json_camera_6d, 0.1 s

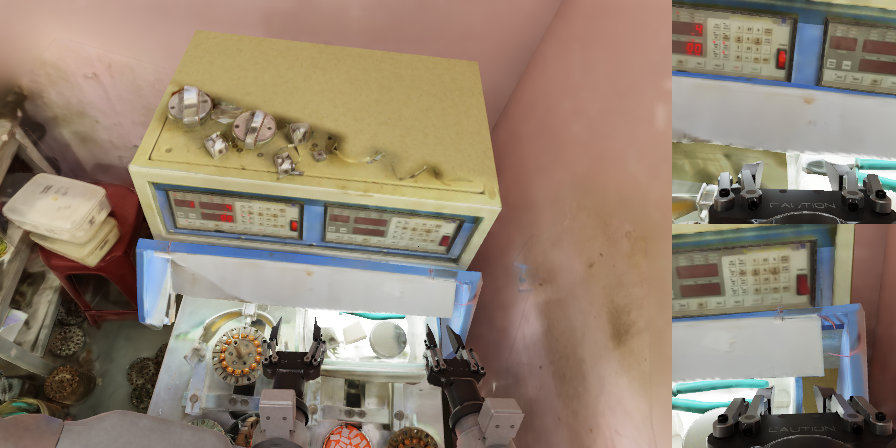R 189 194 737, -6 -51 86, 99 9 12, 39. L -69 177 725, 2 -51 86, 100 1 -2, 61. Camera 979, 7 -54 -84
{"right": {"position": [0.189, 0.194, 0.737], "rotation": [0.140, -0.858, -0.494, 0.988, 0.091, 0.122], "gripper": 0.039}, "left": {"position": [-0.069, 0.177, 0.725], "rotation": [-0.002, -0.859, -0.511, 1.000, 0.008, -0.018], "gripper": 0.061}}

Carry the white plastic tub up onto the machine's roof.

{"right": {"position": [0.190, 0.191, 0.744], "rotation": [0.142, -0.857, -0.495, 0.988, 0.093, 0.124], "gripper": 0.038}, "left": {"position": [-0.070, 0.176, 0.732], "rotation": [-0.013, -0.861, -0.508, 1.000, -0.002, -0.023], "gripper": 0.038}}
